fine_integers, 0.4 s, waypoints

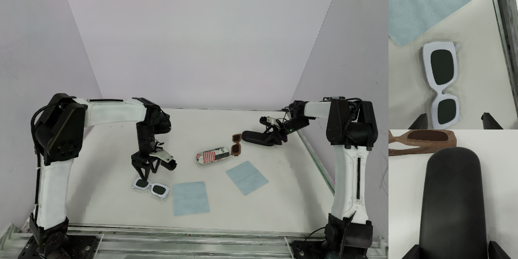R 490 -344 32, 20 61 -77, 96 -28 2, 60. L 228 169 88, -38 -3 -92, -86 39 34, 52. Camera -182 4 656, 76 1 -65, 2 -100 1
49043,-34371,3231,-21009,-15917,-7798,6015,22796,16880,8810,15456,-23178,-2730,5231

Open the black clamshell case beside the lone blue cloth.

49107,-34400,3343,-21168,-15792,-7766,5193,22795,16853,8830,15532,-23136,-2847,5210
